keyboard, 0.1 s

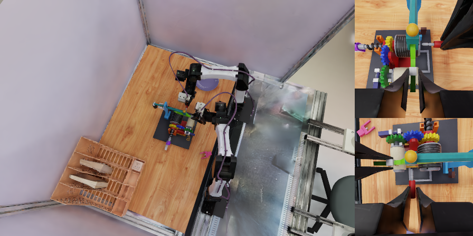R 61 1167 454, -18 68 -71, -94 9 33, 11. L 93 1188 384, -88 39 28, 32 2 95, 13. Camera 1349, 0 95 30, 100 0 0

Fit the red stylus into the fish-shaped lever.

R> x11 L> x13
